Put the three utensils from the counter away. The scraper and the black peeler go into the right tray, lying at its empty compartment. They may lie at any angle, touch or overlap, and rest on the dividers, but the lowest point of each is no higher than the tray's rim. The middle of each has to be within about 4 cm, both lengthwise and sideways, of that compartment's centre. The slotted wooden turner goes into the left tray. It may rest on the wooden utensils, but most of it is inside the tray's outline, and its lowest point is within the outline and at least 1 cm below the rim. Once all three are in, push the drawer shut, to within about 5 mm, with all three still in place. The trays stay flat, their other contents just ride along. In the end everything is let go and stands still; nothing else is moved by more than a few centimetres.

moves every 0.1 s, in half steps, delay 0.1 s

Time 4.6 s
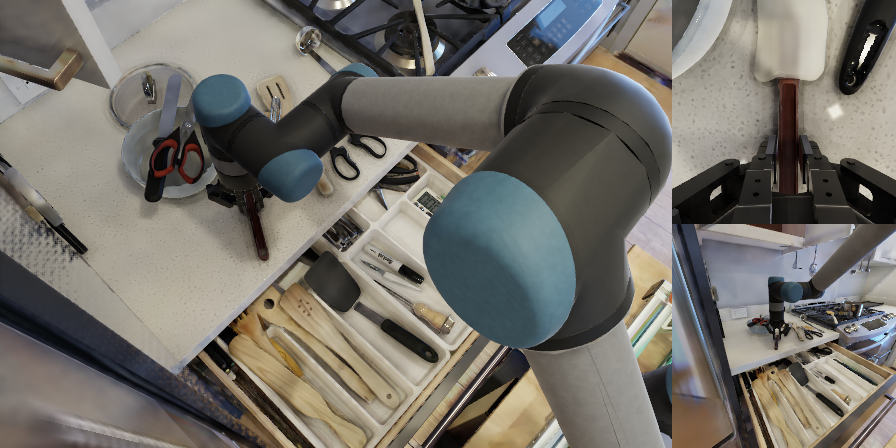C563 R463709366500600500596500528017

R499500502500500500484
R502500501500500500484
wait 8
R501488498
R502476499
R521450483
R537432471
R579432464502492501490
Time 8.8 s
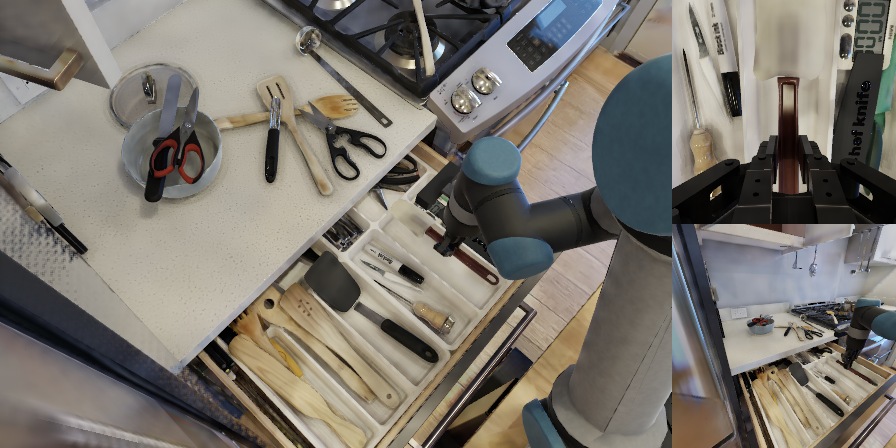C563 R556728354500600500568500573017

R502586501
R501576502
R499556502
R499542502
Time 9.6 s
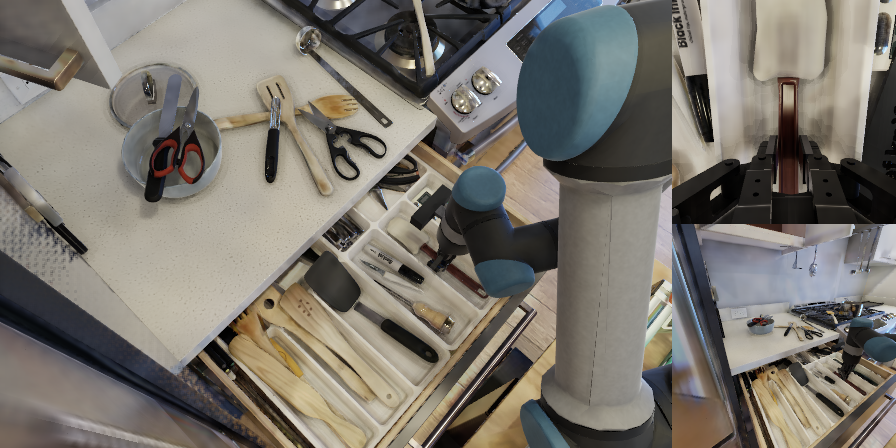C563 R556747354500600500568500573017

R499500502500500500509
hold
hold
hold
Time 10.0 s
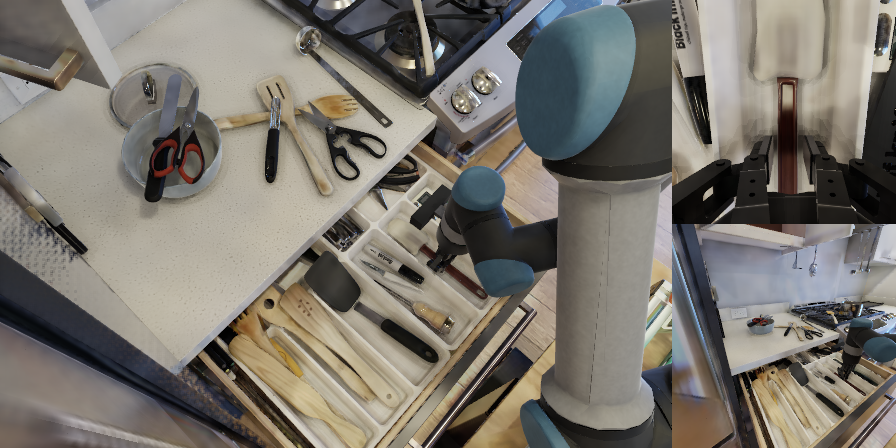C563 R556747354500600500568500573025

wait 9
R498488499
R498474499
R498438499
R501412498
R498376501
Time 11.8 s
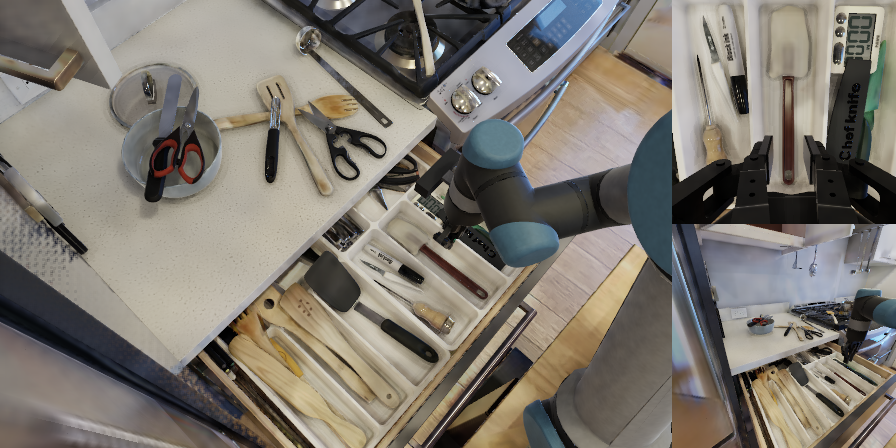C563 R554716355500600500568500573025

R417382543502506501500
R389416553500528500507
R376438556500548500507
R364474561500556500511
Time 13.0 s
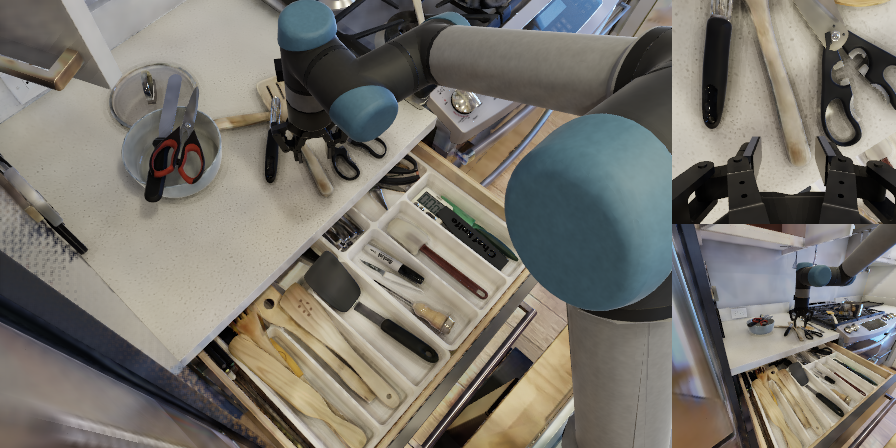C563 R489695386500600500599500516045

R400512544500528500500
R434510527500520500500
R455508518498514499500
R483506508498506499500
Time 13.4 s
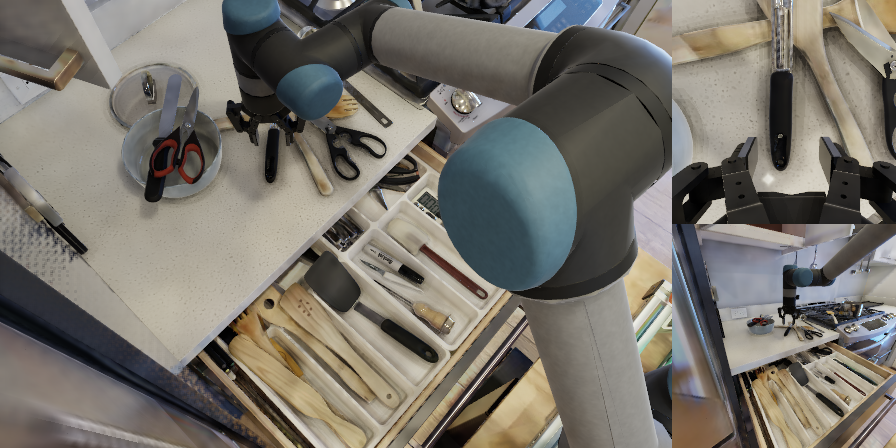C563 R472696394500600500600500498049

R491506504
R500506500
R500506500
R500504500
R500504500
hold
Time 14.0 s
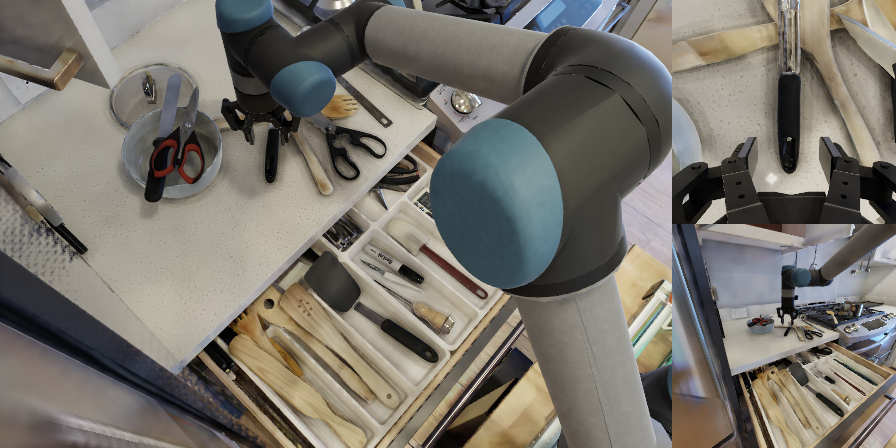C563 R470696394500600500600500497049

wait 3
R501514502
R502528507
R502548507
R502558507501498498500
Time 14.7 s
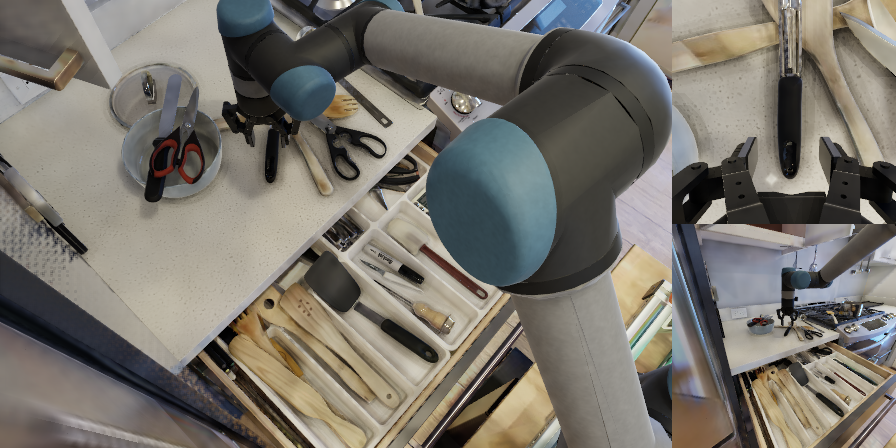C563 R470699395500600500600500497049

R503552503
R504538501
R502522499
R502518499
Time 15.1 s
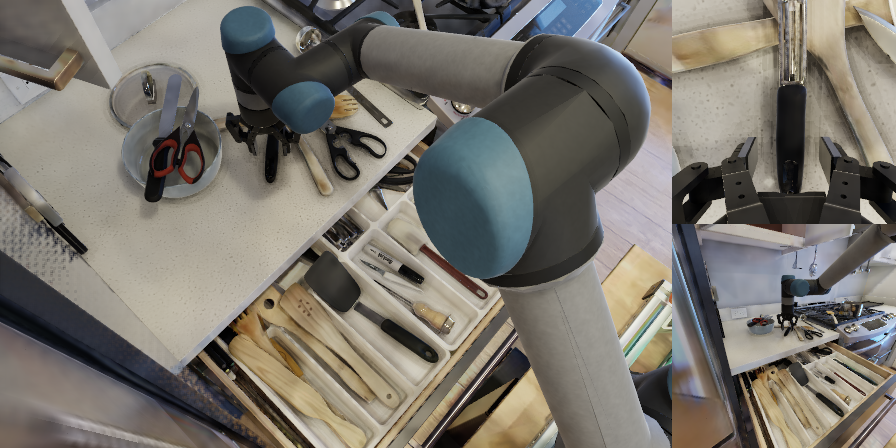C563 R470707395500600500600500498049

R502510499
R502506499
R502502499
R502502499
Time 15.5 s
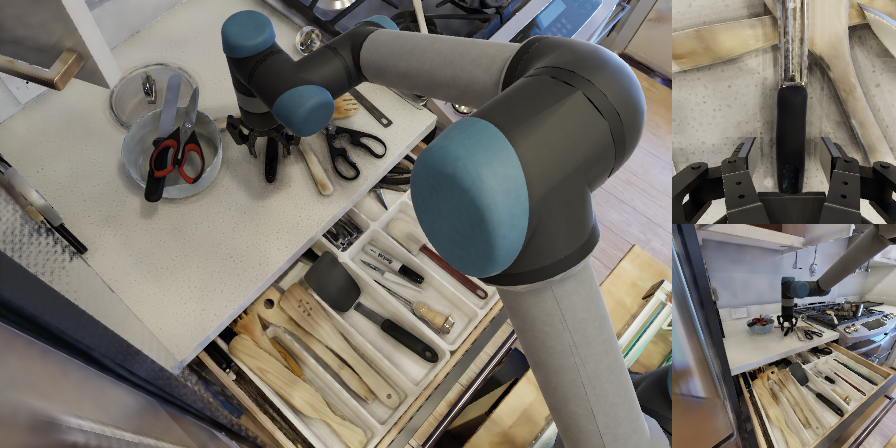C563 R470709395501600500600499498049

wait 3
R502500501500500500460
R502500501500500500460
R502500501500500500460
R500498500500500500466
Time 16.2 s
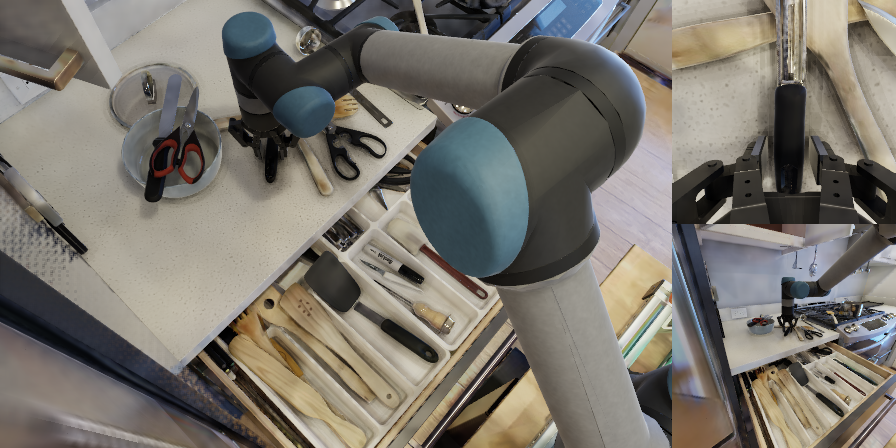C563 R471709395501600500600499498029

R500498500499500502477
R500498500499500502477
R500498500500500500477
hold
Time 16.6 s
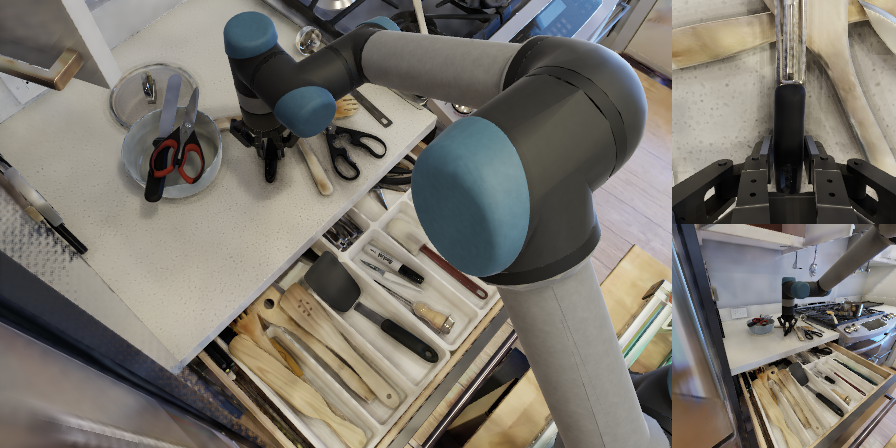C563 R471709395500600500600500498024

hold
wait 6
R500490500
R500478500
R512452495
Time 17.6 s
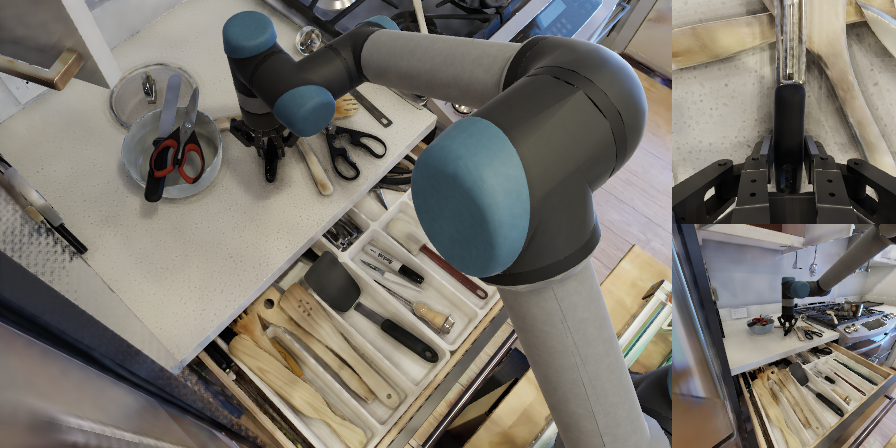C563 R471708395501600500600499498024

R524432488
R563430470502492501490
R594444454502486501490
R627470441500472500490
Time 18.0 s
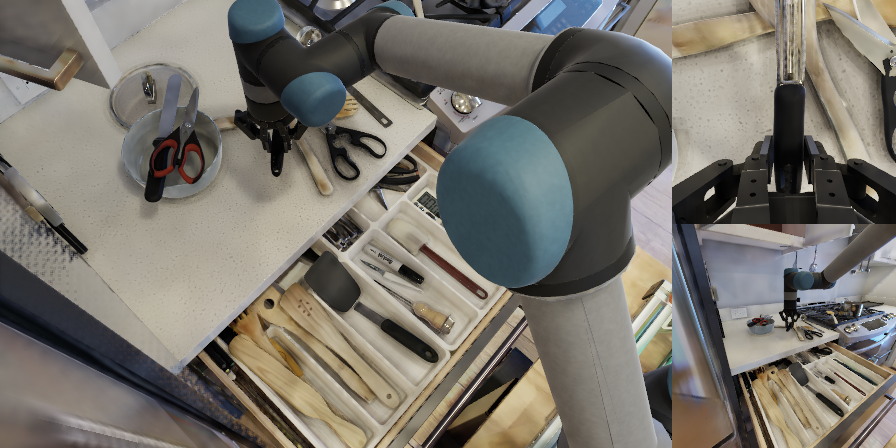C563 R480698390501600500600499503024

R634484439499464502490
R641496436499458502490
R639498436501460502490
R639498436502462501490
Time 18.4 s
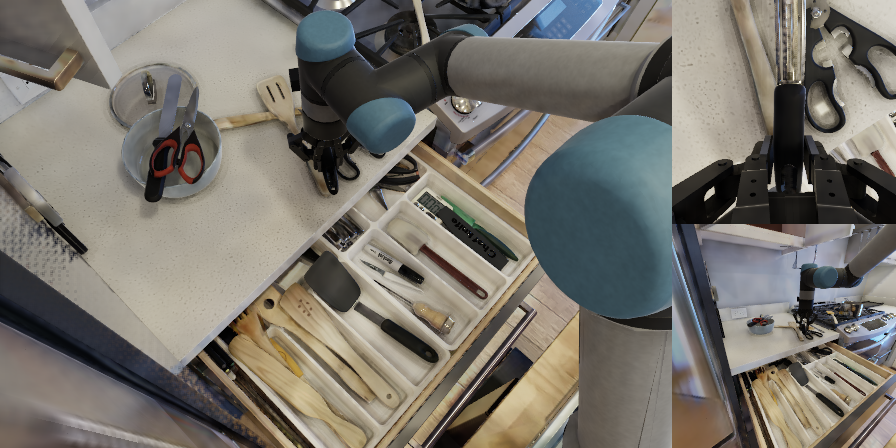C563 R501696379500600499597500523024

R639498436502462501490
R639498436500462500490
R642500435500460500490
R640502434500460500490
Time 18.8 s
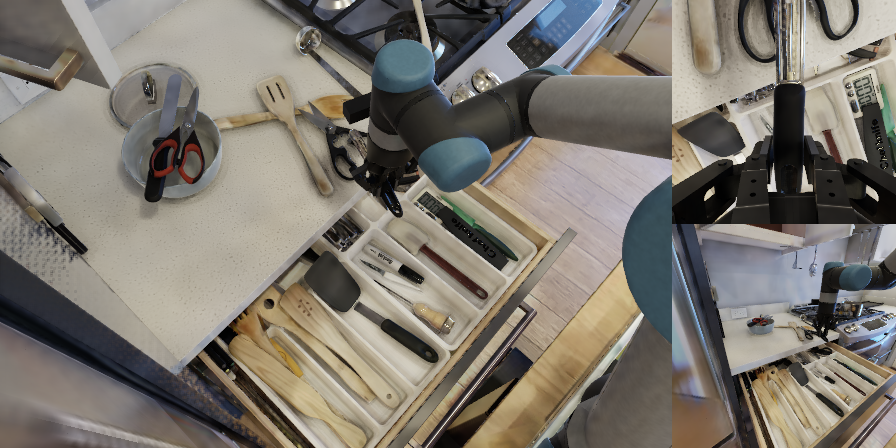C563 R525697367500600500589500546024

R640502434502458501490
R630522439502458501490
R622542444502458501490
R593582458500474500490
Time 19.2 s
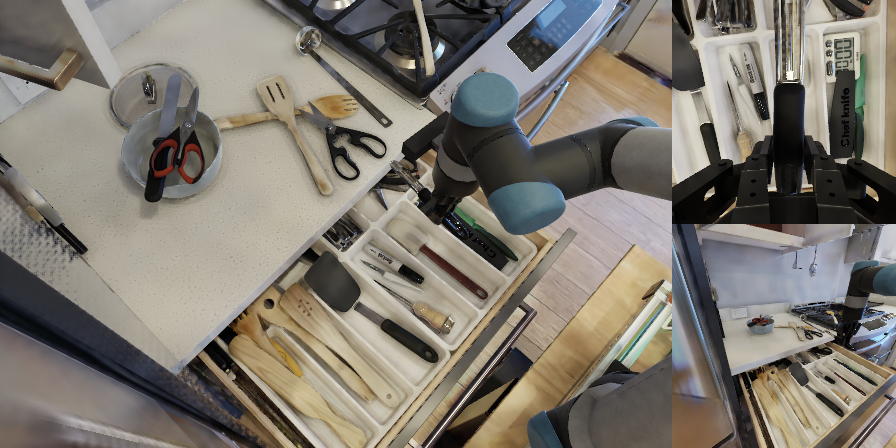C563 R549699355500600500574500567024

R570606468500488500490
R535616485
R519606491
R504574499
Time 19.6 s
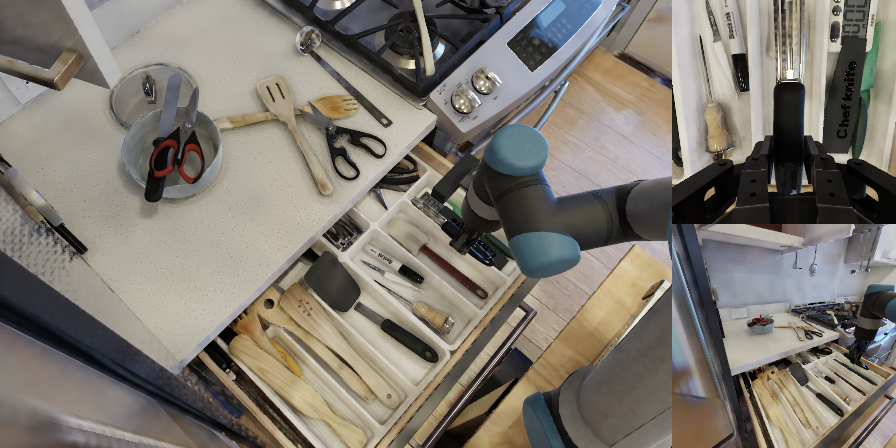C563 R560717350500600500568500574024

R503552497
R502522499
R502510499
hold
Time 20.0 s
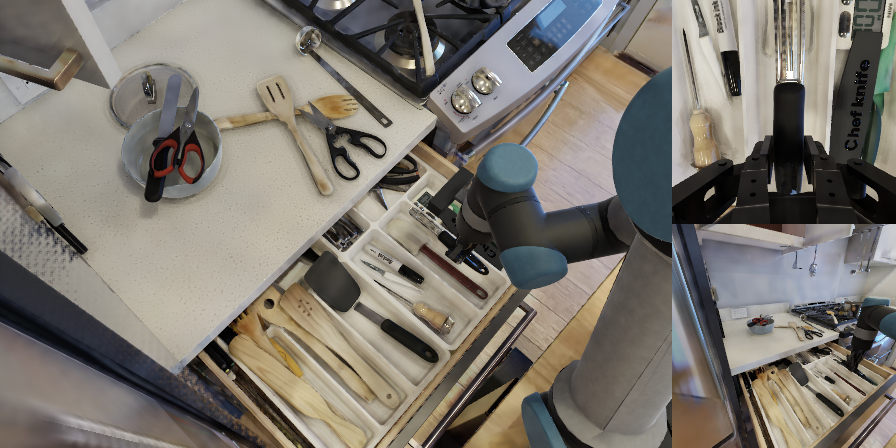C563 R561725350500600500568500574024

hold
R502516501
R502532501
R502564499
R501582498
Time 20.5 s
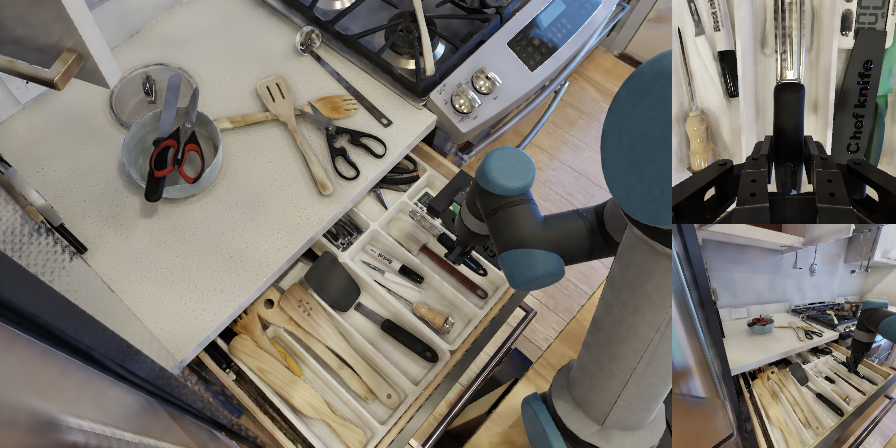C563 R561730350500600500568500574024

R501578496
R501560498
R502536499
R502526501
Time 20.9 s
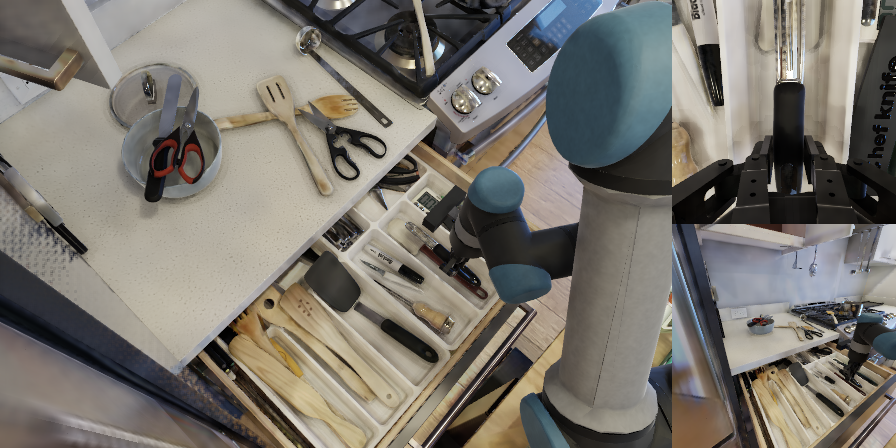C563 R561741350500600500568500573024

R502510501500500500514
R499504502500500500509
R499500502500500500509
R500500500500500500505
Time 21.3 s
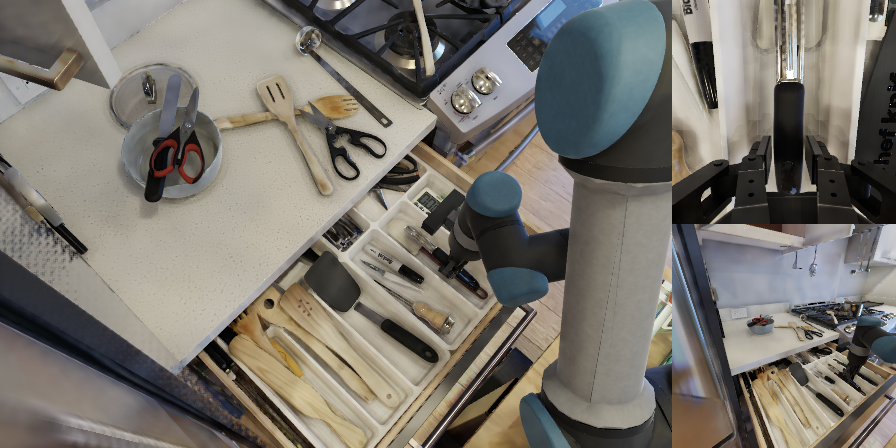C563 R561743350500600500568500574031

R500500500
hold
hold
R500486500
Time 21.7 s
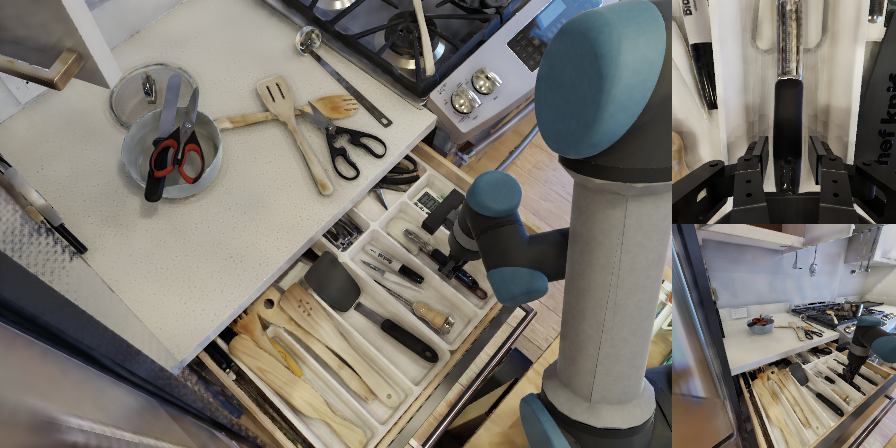C563 R561743350500600500568500574033

R500472500
R500432500
R500402500
R494362507
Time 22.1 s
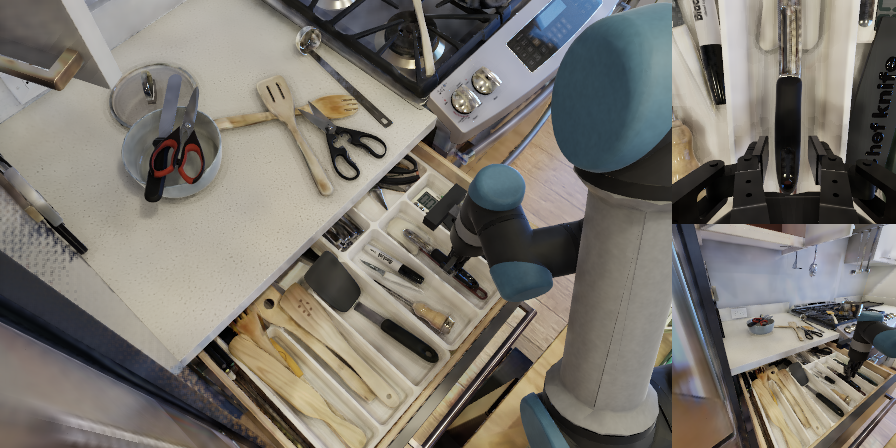C563 R561736350500600500568500574033

R486348513
R463344529
R445352540
R414382559500508500500
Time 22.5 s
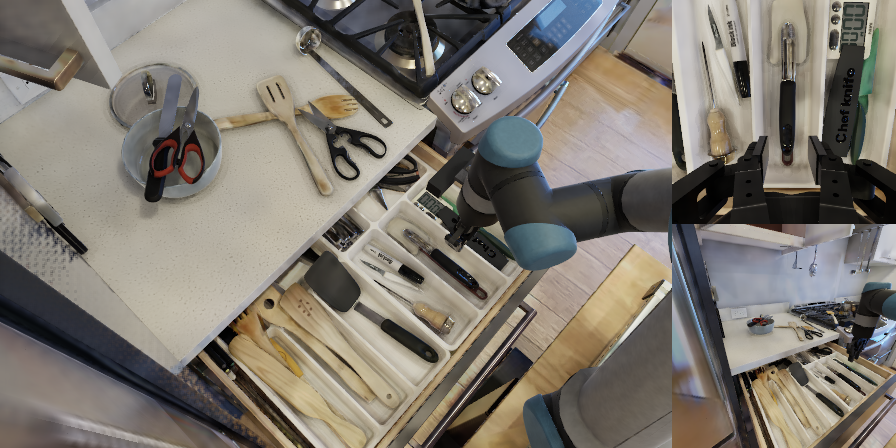C563 R557710353500600500568500573033

R397404570500514500500
R374446583500520500505
R369468587500522500505
R364496590500522500507
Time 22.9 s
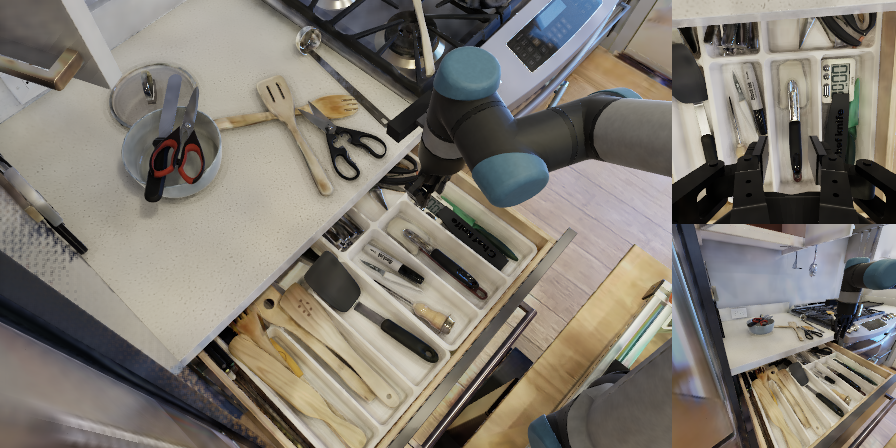C563 R539694366500600500574500567035

R364504590500520500500
R364512588500516500500
R364512588500518500500
R364512588500518500500
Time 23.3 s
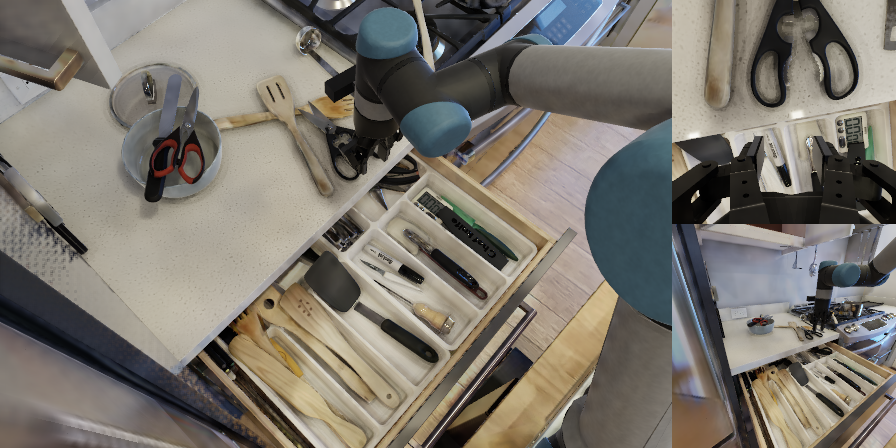C563 R511695385500600500582500557039

R364512588500518500500
R380510578498514499506
R398510566498512499506
R432508543498510499506
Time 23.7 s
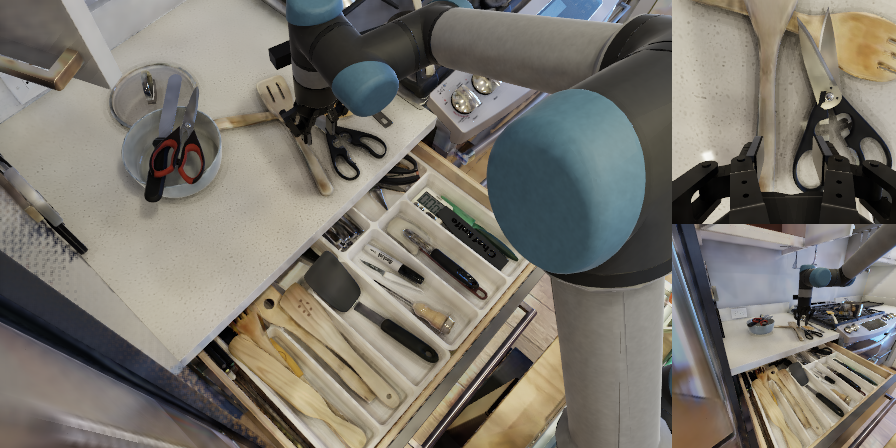C563 R492696398500600500587500549042

R452508528500506500500
R479506508
R489504503
R497504497
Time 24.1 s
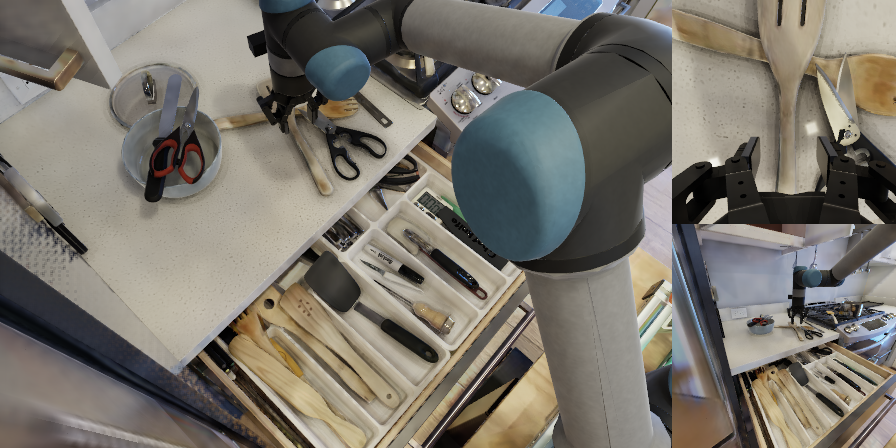C563 R484696403500600500589500546045

R499502498
R499504498
R499504498
hold
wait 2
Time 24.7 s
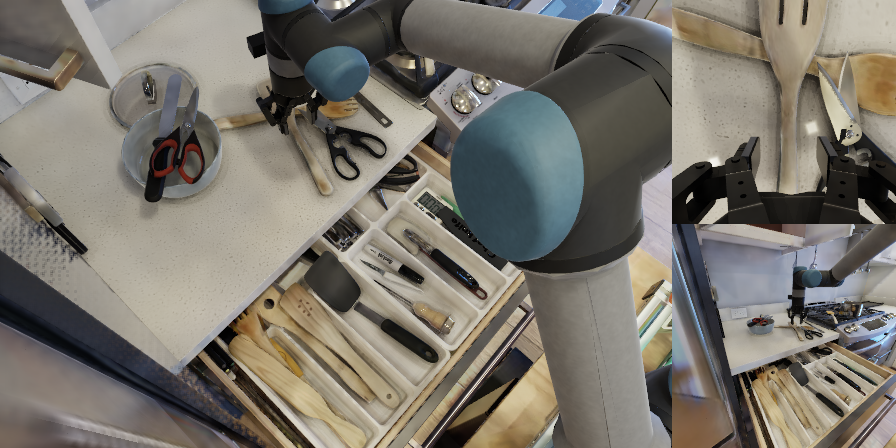C563 R484697403500600500589500546045

hold
R505512491500502500500
R512522481
R513542477500504500500
R512550481
R505546489
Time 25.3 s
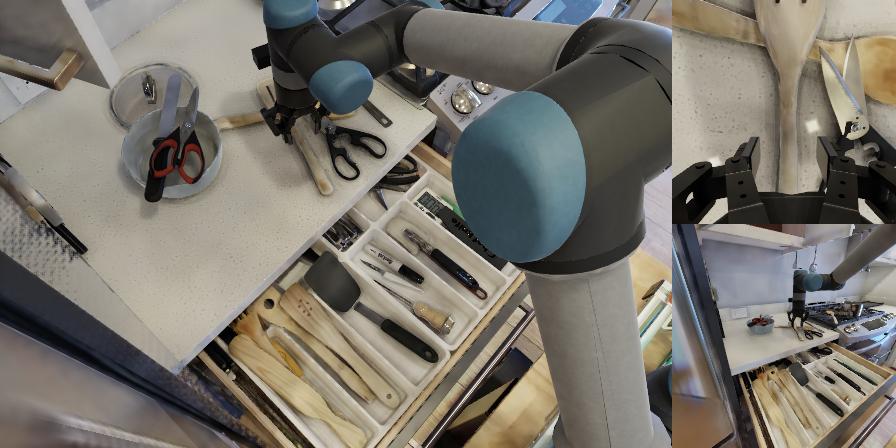C563 R485702400500600500590500545045

R504536495
R500522500
R500516500
R500508500
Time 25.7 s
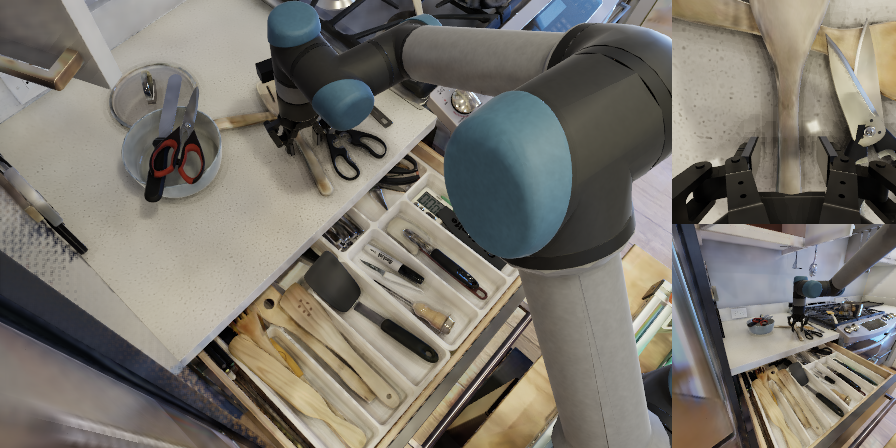C563 R486708399500600500590500544045

R500504500
hold
hold
hold
R500500500500502500460
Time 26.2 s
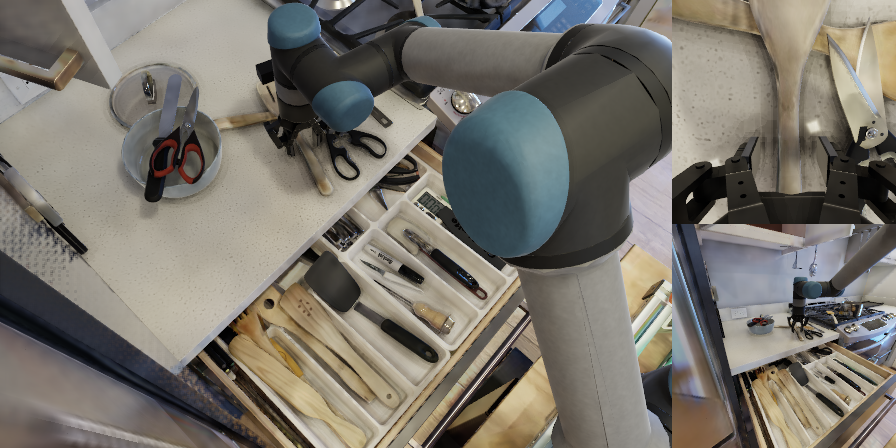C563 R486709399500600500590500544045

R500500500500502500460
R500500500500500500460
R500500500500500500470
R502498499500500500481
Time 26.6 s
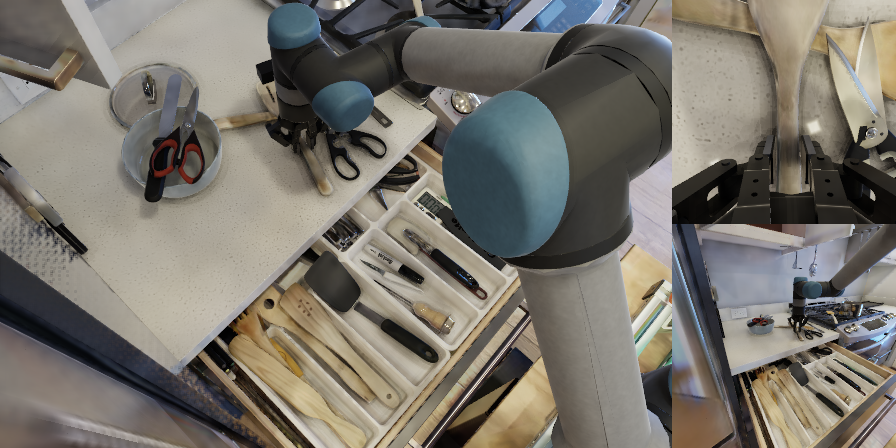C563 R486709399500600500590500544020

R502498499500500500481
R501498498500500500481
R500500500
hold
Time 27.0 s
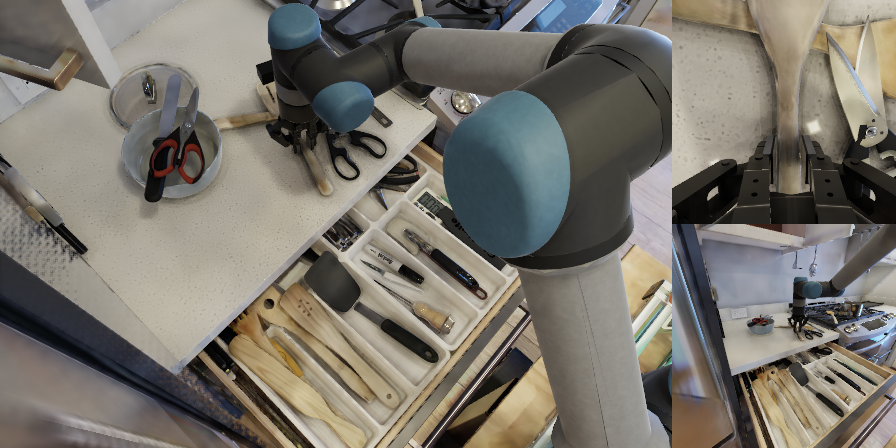C563 R486709399500600500590500544020

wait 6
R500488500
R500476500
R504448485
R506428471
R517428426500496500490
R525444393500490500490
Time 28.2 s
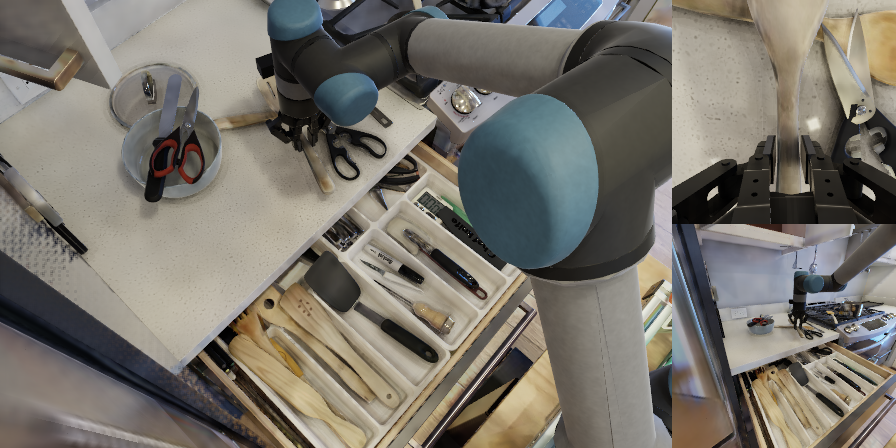C563 R487701395500600500590500544020

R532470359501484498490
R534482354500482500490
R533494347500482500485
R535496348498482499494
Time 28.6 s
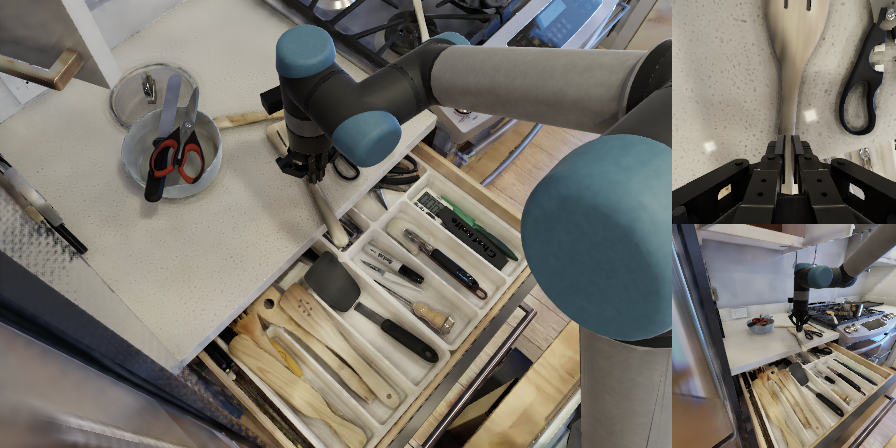C563 R493696371501600499586500551004

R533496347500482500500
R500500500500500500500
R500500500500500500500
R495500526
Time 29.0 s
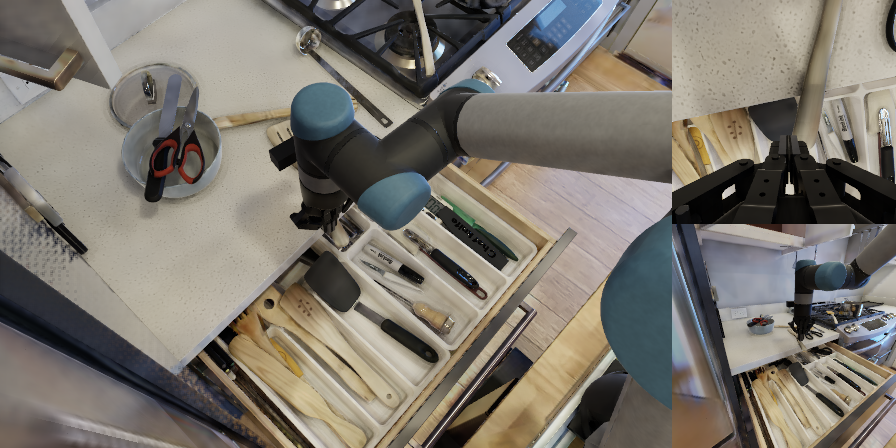C563 R496697359501600498583500555001

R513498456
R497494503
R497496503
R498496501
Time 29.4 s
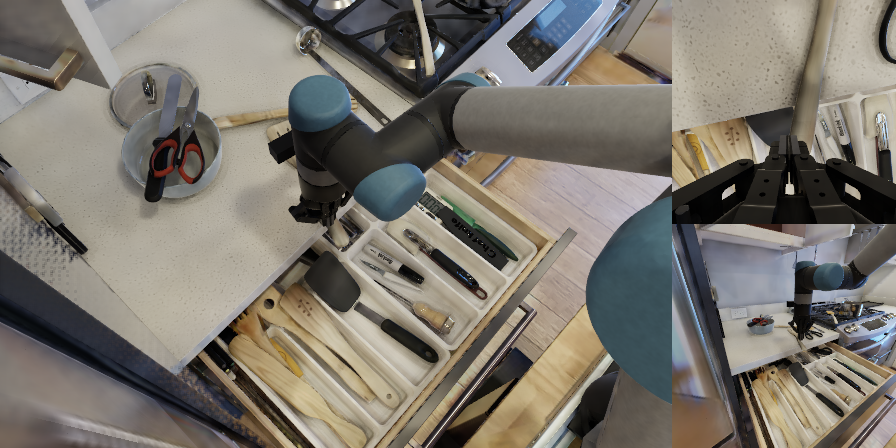C563 R498697353502600498582500557001

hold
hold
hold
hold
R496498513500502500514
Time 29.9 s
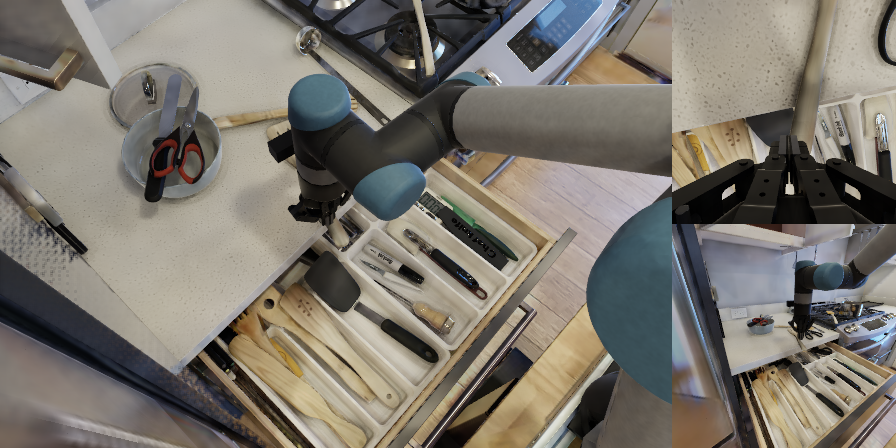C563 R497697354502600498582500557001

R492498527502504501505
R481498565502510501523
R474500590503516503512
R469500608501520502532
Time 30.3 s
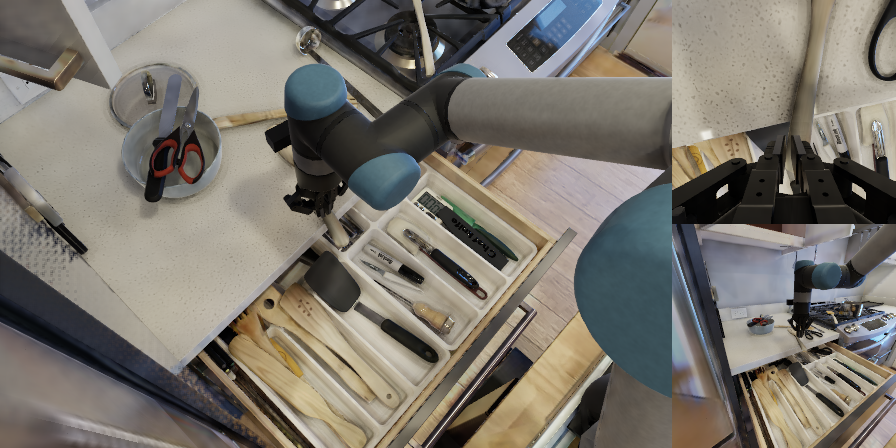C563 R495696360501600499584500554014

R473500601503518503521
R480502576502512501521
R488504551502508501509
R496504522498504499505
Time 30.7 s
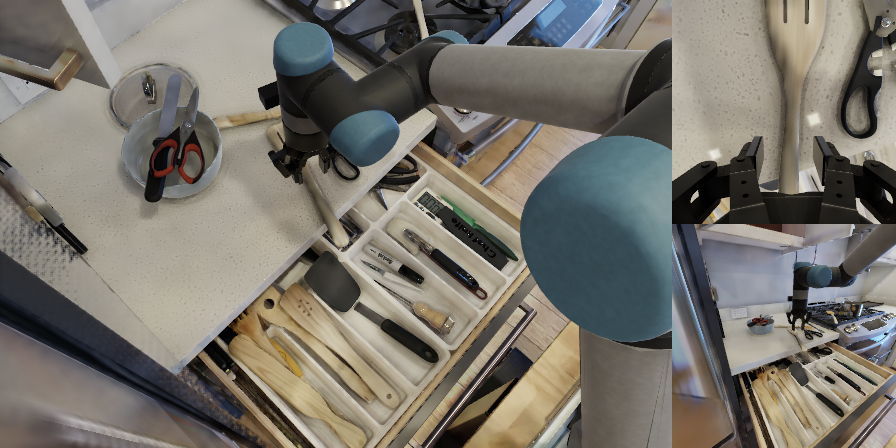C563 R490695376499600501589500546043

R501504511
R503504503
R503506503
R503506503
